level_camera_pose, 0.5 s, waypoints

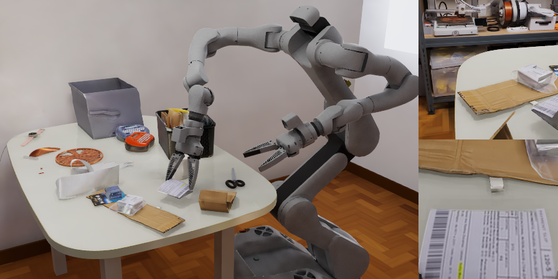R -110 780 1665, -24 91 -33, -81 0 58, 99. L 153 655 1575, -88 36 -31, -33 0 94, 119. Camera 841, 0 34 94, 100 0 0
R472695666476591467419500558099 L538664644412536469467500594119

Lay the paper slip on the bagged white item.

R463685662471589464421500561095 L539671645410540481480500598084
